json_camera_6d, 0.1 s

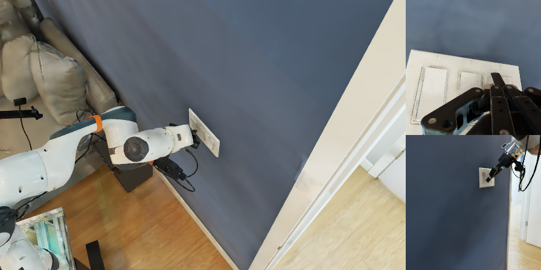R -33 -6 1310, 43 -13 89, -80 -51 31, 0. Camera 1515, 0 -50 -87
{"arm": {"position": [-0.033, -0.006, 1.310], "rotation": [-0.417, 0.849, 0.325, -0.800, -0.512, 0.312], "gripper": 0.000}}

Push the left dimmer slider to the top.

{"arm": {"position": [-0.030, -0.012, 1.312], "rotation": [-0.434, 0.837, 0.333, -0.790, -0.531, 0.305], "gripper": 0.000}}
